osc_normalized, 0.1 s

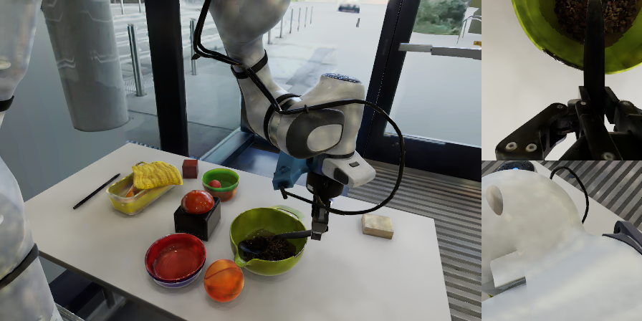R 455 -288 122, -3 -1 -100, 98 17 -3, 20. Camera -87 -333 596, 80 35 -50, 41 -91 2

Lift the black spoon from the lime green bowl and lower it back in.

[-0.001, 0.002, -0.010, -0.004, 0.007, -0.002, 1.00]
